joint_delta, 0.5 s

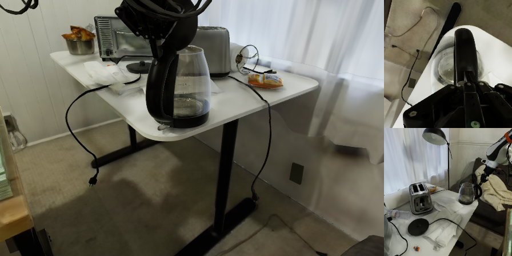R joints -5 -15 -35 -154 15 150 -80, 363 -241 189, 29 14 -95, -47 88 -1, 0. Camera 117 -645 273, 57 67 -47, 77 -63 3

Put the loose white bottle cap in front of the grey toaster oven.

R408366558473380393602540
